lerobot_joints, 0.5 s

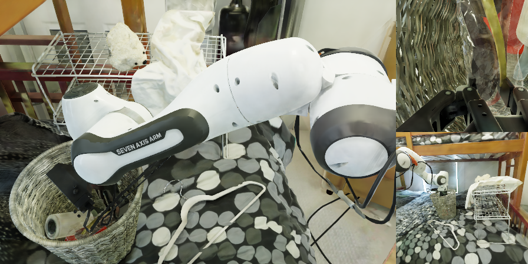R joints 34 50 -5 -71 8 117 115, 626 387 137, -10 3 -99, 99 2 -10, 31. Camera 126 575 807, 56 -53 -64, -69 -73 0
{"j1.pos": 33.5, "j2.pos": 49.9, "j3.pos": -4.5, "j4.pos": -70.7, "j5.pos": 8.4, "j6.pos": 117.0, "j7.pos": 114.8, "grip.pos": 36}

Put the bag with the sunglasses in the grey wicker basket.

{"j1.pos": 34.0, "j2.pos": 65.6, "j3.pos": -6.2, "j4.pos": -51.6, "j5.pos": 6.4, "j6.pos": 111.7, "j7.pos": 119.8, "grip.pos": 0}
